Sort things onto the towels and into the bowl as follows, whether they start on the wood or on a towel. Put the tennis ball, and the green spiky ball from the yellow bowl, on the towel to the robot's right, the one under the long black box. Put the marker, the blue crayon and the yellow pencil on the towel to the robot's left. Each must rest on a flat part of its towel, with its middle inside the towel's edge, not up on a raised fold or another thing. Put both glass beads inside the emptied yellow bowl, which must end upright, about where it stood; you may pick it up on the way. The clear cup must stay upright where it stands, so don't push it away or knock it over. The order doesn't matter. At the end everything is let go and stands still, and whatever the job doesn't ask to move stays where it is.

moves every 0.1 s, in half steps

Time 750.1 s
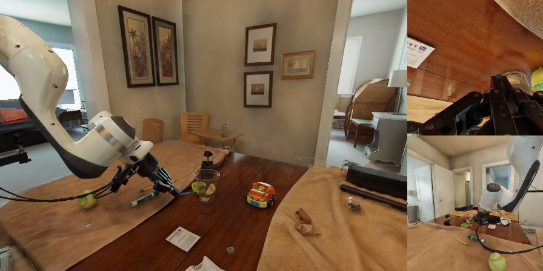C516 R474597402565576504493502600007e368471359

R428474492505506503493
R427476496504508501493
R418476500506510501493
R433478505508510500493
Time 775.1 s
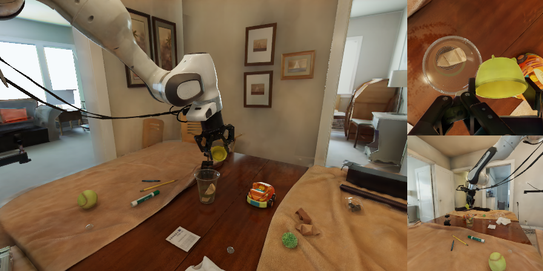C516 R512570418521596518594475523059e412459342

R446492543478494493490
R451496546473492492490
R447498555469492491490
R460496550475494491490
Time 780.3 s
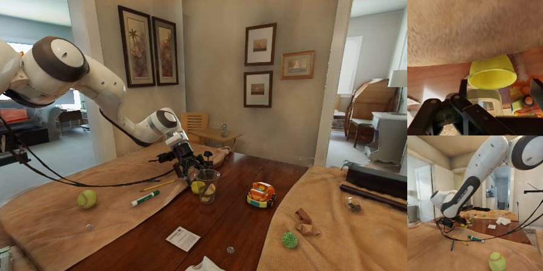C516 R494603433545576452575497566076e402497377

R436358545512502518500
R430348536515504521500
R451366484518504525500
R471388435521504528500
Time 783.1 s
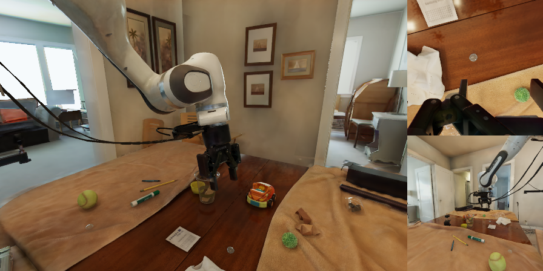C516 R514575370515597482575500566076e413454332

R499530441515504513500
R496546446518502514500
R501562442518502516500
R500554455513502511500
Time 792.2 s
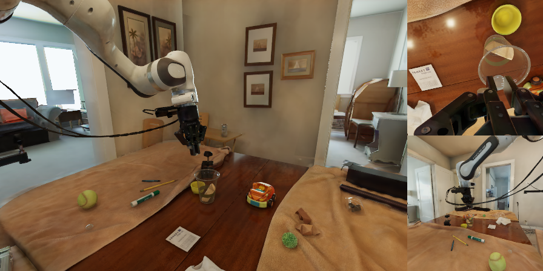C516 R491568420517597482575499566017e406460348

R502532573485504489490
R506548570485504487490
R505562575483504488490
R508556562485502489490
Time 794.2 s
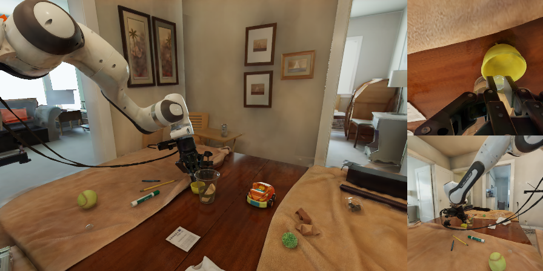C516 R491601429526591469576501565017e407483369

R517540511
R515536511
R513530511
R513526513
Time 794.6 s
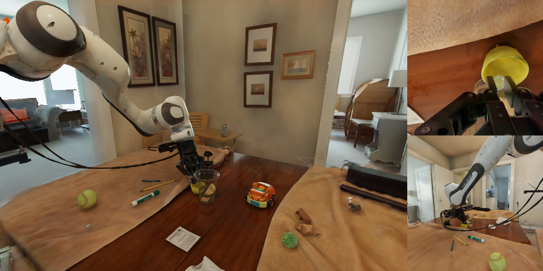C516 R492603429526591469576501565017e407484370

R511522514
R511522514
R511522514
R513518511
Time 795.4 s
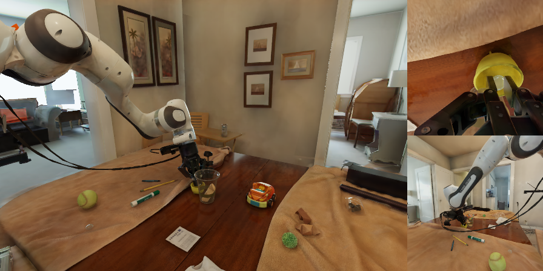C516 R493606431526592469576500565017e409487371

R498494500
R499496496
R499496494
R499498494
R499498494
R499498494
R499498494
R499498494
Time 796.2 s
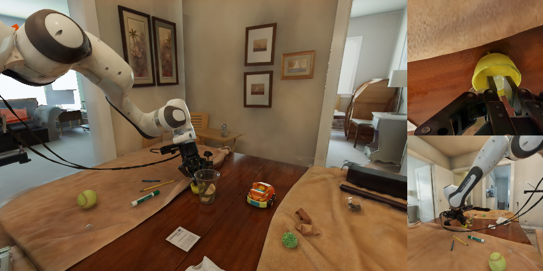C516 R494606431526591470576500565017e409487371

R497496495500500500514
R497496495500500500508
R489472496500500502508
R481446498503502503500
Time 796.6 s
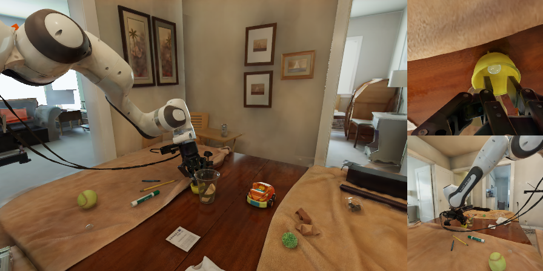C516 R494605431527592470576499565025e409486370

R458436485505504505500
R433434468505506505500
R413442452506506507500
R428460455503504505500
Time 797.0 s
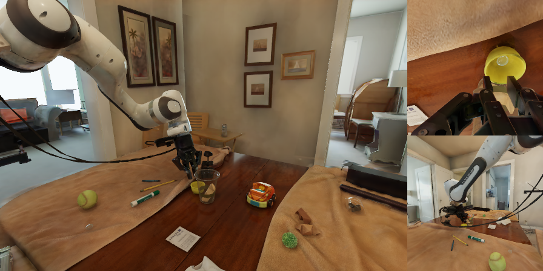C516 R487597430524593471578499563025e406478366

R425472449505504505500
R426482445505504505500
R419486441507504505500
R436488453507502503500
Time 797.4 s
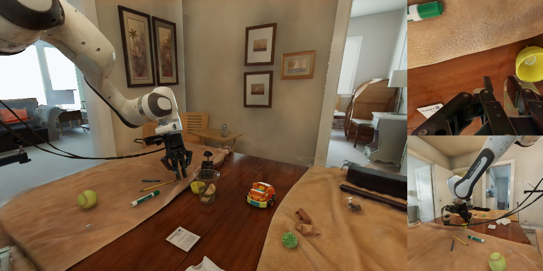C516 R477595423521593471579501561025e402470360

R432486452509502502500
R429486449511504504500
R419486442513504505500
R436486455511504504500
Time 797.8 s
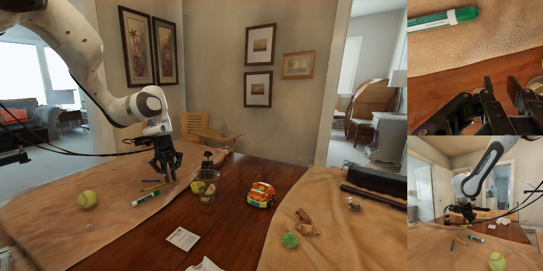C516 R467594417519595473580501560025e399464354

R432486452511504504500
R429488450511504504500
R420490444512504506500
R437490457511504504500
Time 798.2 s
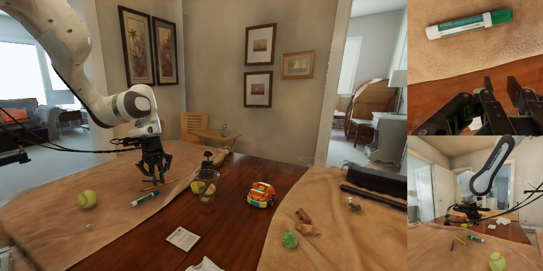C516 R457594410517596476581501558025e396458346

R434490455511504504500
R430490454511504504500
R421492448512504506500
R437492459512504506500
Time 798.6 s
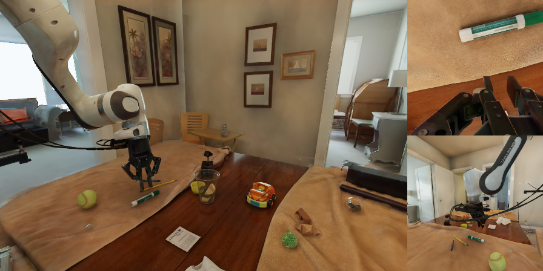C516 R447594404515596477582501557025e395453339

R435492457512504506500
R432492454511504504500
R421494450513504503500
R436494461511504504500
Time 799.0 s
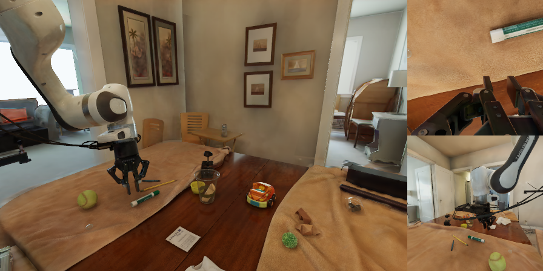C516 R438594397513597479583500555025e395450331

R431494460512504506500
R429494459512504506500
R419494453512506506500
R434494464512504506500
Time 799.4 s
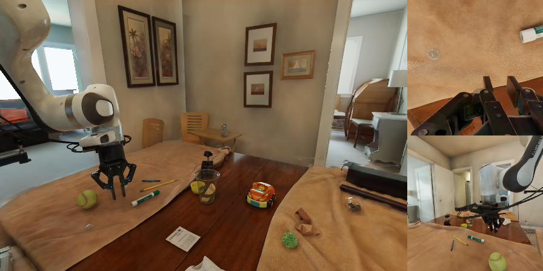C516 R429594390512598481584500554025e396447323

R430494463512504506500
R432494464512504506500
R430496465512504506500
R435496468512504506500
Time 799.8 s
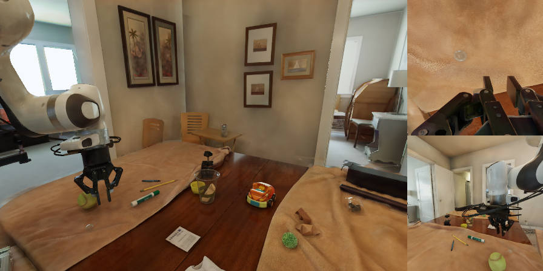C516 R420595385510598483585500553025e397446315

R452496478510502506500
R459496483509502504500
R464496488507502505500
R467496489507504503500
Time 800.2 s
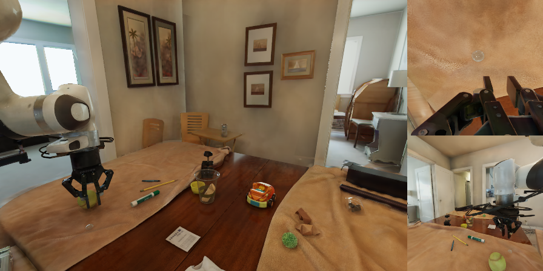C516 R414595381509598485585500552025e397445310

R470496493507502503500
R474496494507502503500
R476498495507502503500
R476498495507502503500
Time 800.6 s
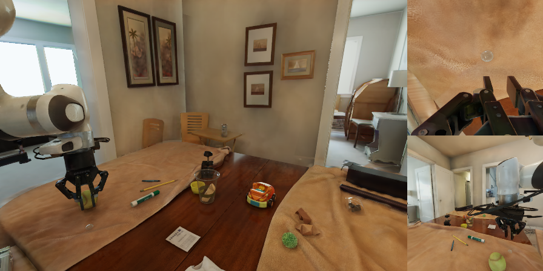C516 R411595379509599485586500552025e397445308

R476498495507502503500
R481498498507502503500
R486496501507502503500e495498485
R489496505507502503500e493498487
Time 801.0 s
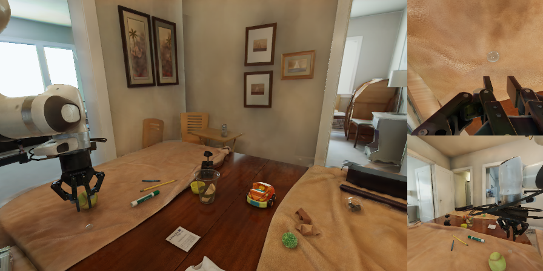C516 R409595378509599486585500552025e397445306

R493496506507502503500
R495498505505504505500
R495498503505504505500
R495498503505504505500
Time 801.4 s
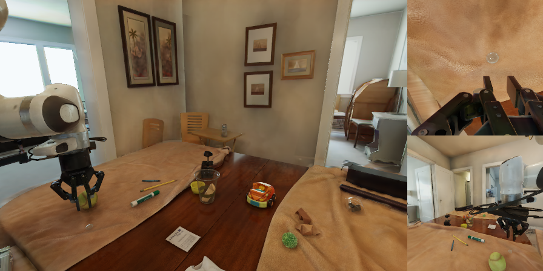C516 R409595379508599487586499551025e396445306

R494498501
R496498501
hold
hold
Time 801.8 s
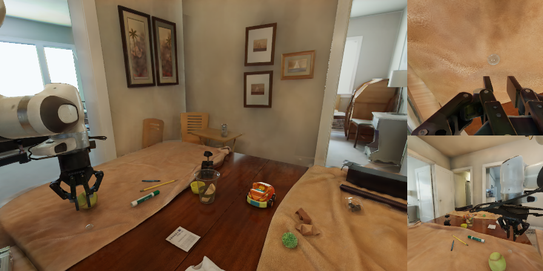C516 R408594379507599489587500550025e396445305

hold
hold
hold
R502530502498500500509
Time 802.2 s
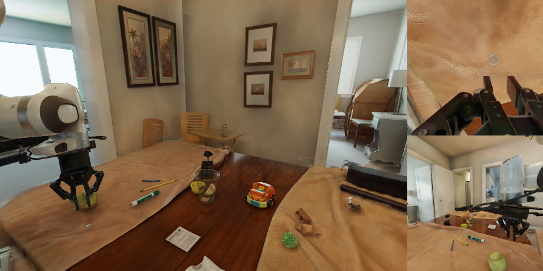C516 R408594379507599489586500551026e396445306

R505554503498500498509
R507572505498500498506
R511576504
R513568503
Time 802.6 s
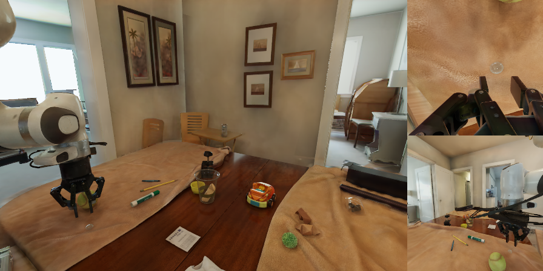C516 R408602379506599490586500551034e395445313

R513558503
R513548505
R512538508
R510530510
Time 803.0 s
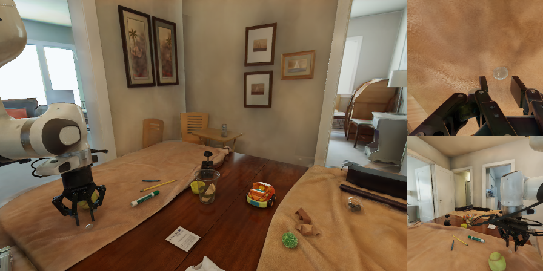C516 R408607378506599489586500550034e394447321

R510528510
R510528510
R509522510
R509520510
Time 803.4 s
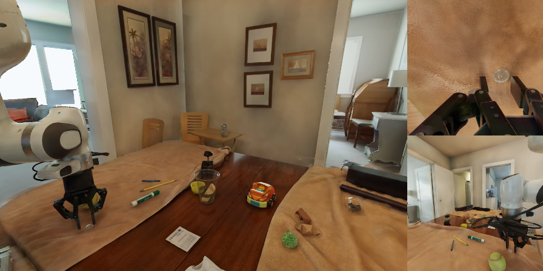C516 R409610378506599489586500550034e394448325

R507520511
R507518511
R507518511
R505516511
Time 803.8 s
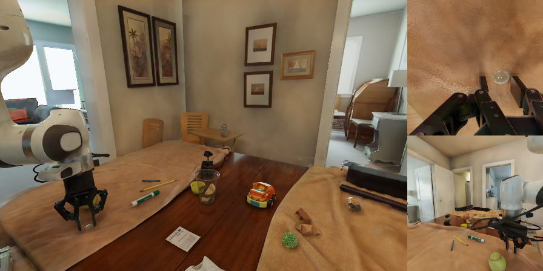C516 R409611378506599489587500550034e394448326

R505516511
R505514511
R505512511
R505512511
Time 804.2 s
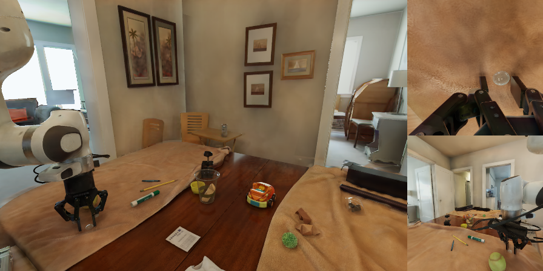C516 R409611378506599489586500550034e393448328

R505510511
R504510509
R501508506
R498504502
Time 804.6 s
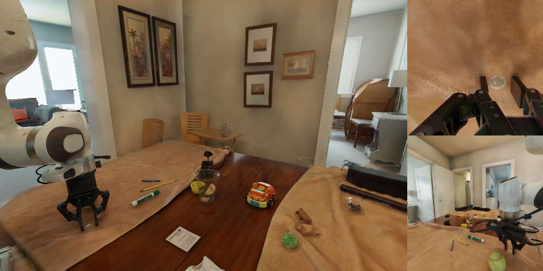C516 R410613379507599488586500551034e393449330

R498502500
hold
hold
R498500500500500500466
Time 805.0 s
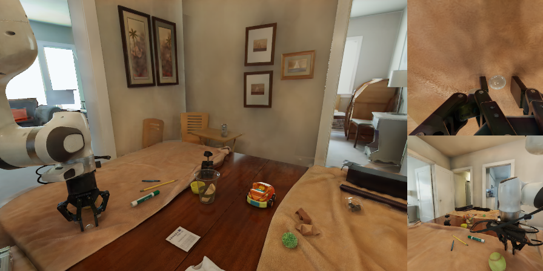C516 R410613379507599488586500551033e393449330

R498502500500500500466
R498502498500500500469
R496504493498500500478
R496504493498500500480
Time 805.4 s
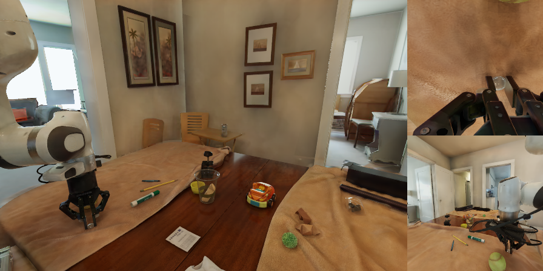C516 R410612380507599489586500551020e393449330

R496504493498500500480
R498504492498500500480
R498504492
R498504492
R498504492
R498504492
R498504492
R498504492
R498504492
R498504492
R498504492
R498504492
R499474494498498498490
R497444497
R522408514493494495490
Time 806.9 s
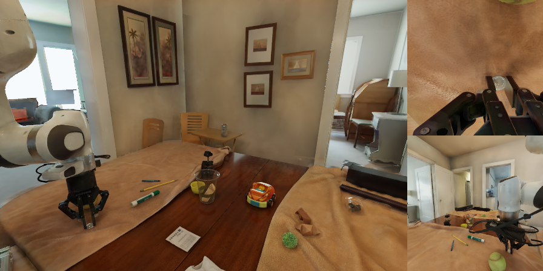C516 R409611380508599487585500552020e393449329

R548376532490494494490
R574386547492496494490
R589408549494496493490
R598438543494494493490
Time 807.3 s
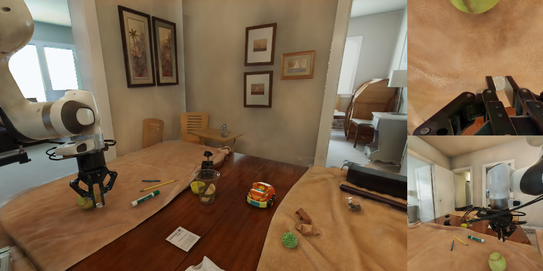C516 R416598388510598484584500554020e395447321

R581462525494494493490
R588474525492496494490
R593482528492496492490
R605484536490496492490
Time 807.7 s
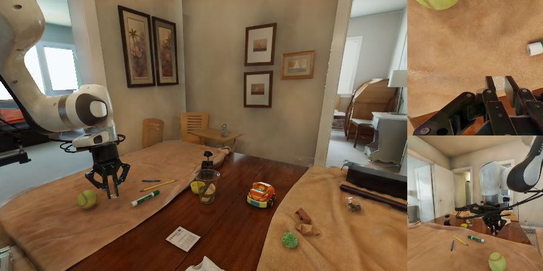C516 R426595394512598484583499556020e395447324

R591486529490496494490
R591488531490496494490
R592488534490498494490
R597488539491498496490
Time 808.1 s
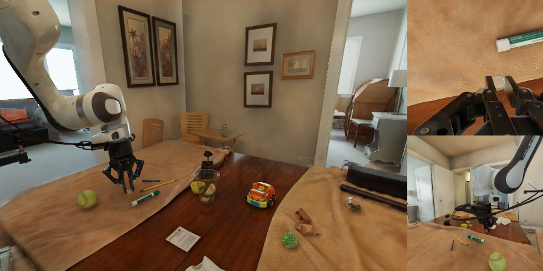C516 R437594400516597481581498558020e395450331

R585488530491500496490
R587490531491500496490
R592490534491498496490
R599488539489498498490
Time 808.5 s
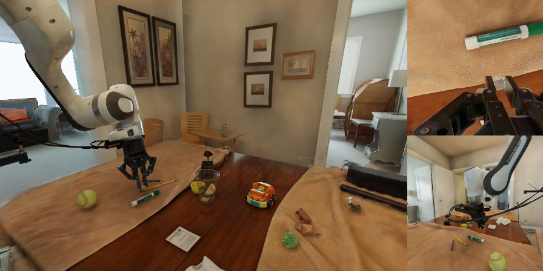C516 R446594407518596480580498560020e396453339

R587488529491500498490
R589490531491500498490
R592492534491500498490
R599490539491500498490
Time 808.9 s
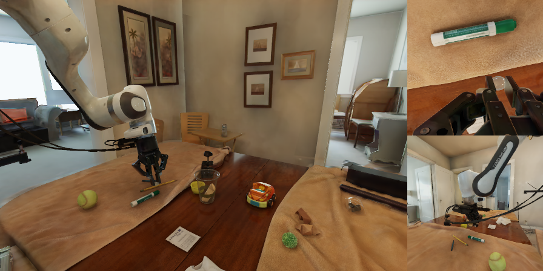C516 R457594413520595478579498562020e397458347

R587490529491500498490
R589492531491500498490
R590494535491500498490
R597494539491500498490
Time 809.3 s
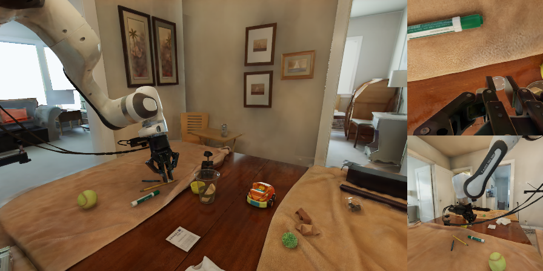C516 R467595420523594476577498563020e399464354

R585492530491500498490
R589494531492502500490
R592494534492502500490
R602494540492502500490
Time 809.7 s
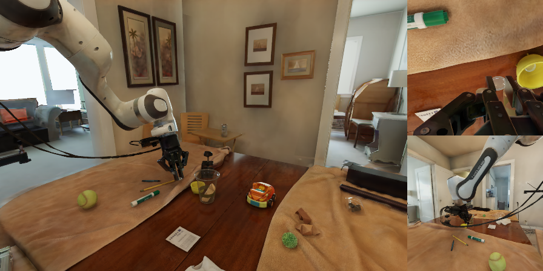C516 R476596426525593474576498565020e402470360

R589492531494502499490
R588496527493500497490
R583500522491500498490
R573496516491500498490
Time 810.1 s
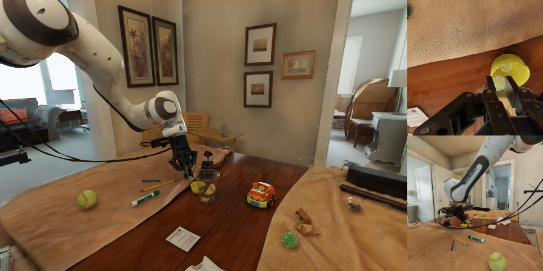C516 R485599432527592472575498566020e406478366

R560504503494502499490
R549510491
R540506485497506503490
R535502484498506502490
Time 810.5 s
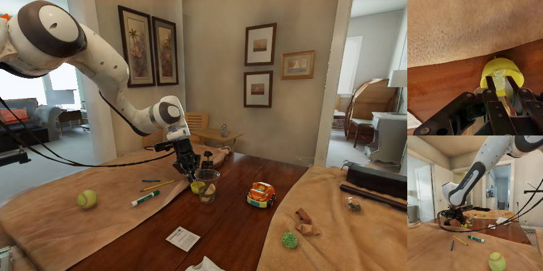C516 R488603433528591470574499567020e408483369

R533498484
R533496484
R532494487
R534494488
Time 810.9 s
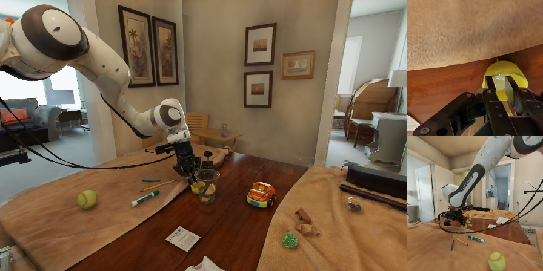C516 R489605432528591469575500567020e408484370

R537498490
R537504490
R537504490
R536504488
R534502488
R534502488
R534502488
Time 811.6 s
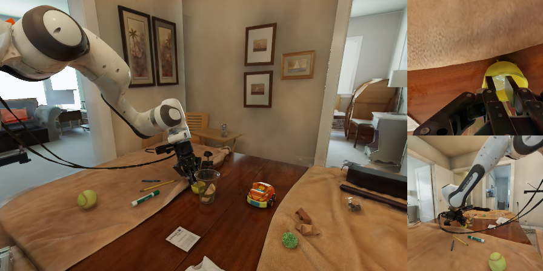C516 R489605432528591469575500566020e409485370

R534502488
R532504487
R526504488
R520502489
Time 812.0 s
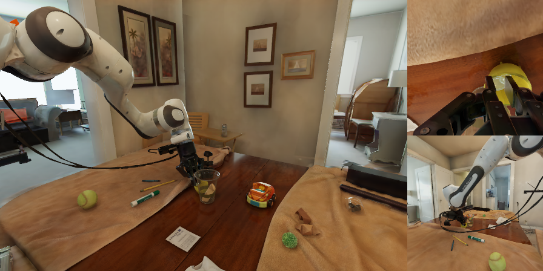C516 R492606431527591469576500565020e411485370

R513498495
R509490502
R503482505
R499482504
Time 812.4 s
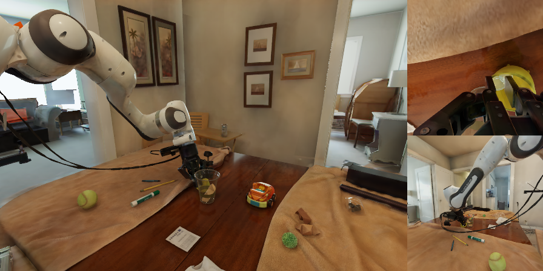C516 R494607431527591469576500565020e412486370

R496486501
R495490495
R494492493
R494494493
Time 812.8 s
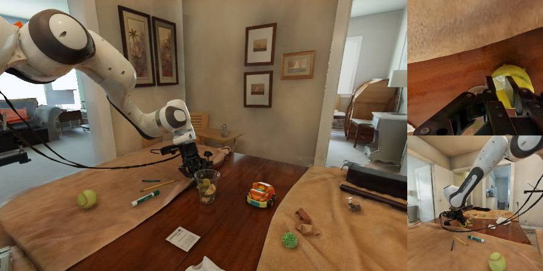C516 R494606432527591470576499565020e412486370

R494494491
R494496491
R494498491
R494500491
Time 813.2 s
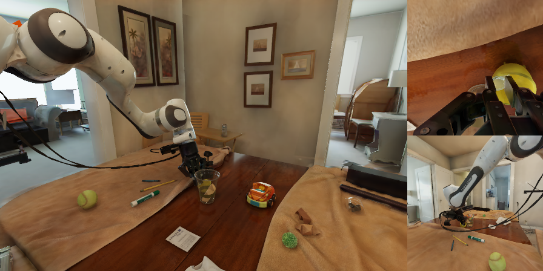C516 R494606431527591470576499565020e412486369

R496500493
R497500495
hold
hold
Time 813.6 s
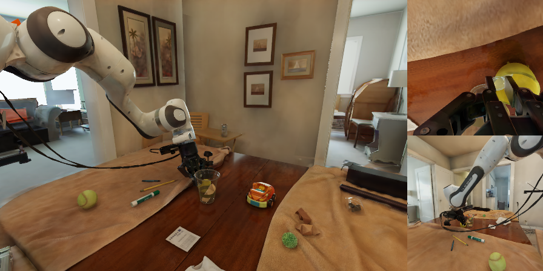C516 R493606430526592469576500565020e412485369

hold
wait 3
R501488504500506498490
R499474504500514498490
R510466510500528498490
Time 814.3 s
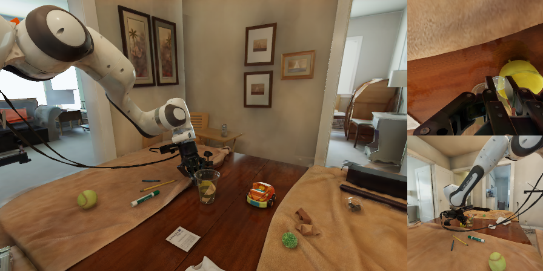C516 R493604430525591468578501563020e412485369

R523462519500540498490
R541474528502544498490
R552492531502542498490
R554512529502532498490
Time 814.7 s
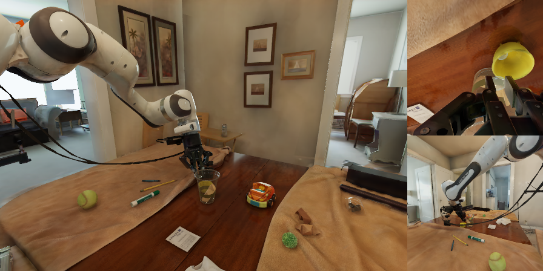C516 R495597430519591464588501548020e414487369

R545530527502524498490
R536538525502518498490
R524540523502514498490
R519538520502510498490
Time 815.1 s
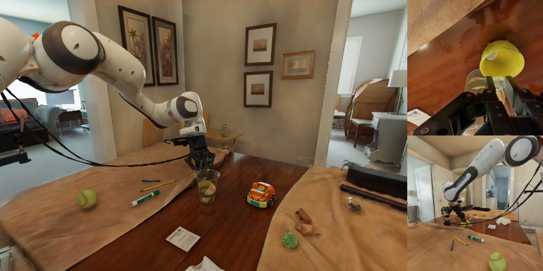C516 R499600431517591463591501542020e418492371

R515534519502508498490
R512534518502506498490
R512534516502506500490
R512532516502506500490
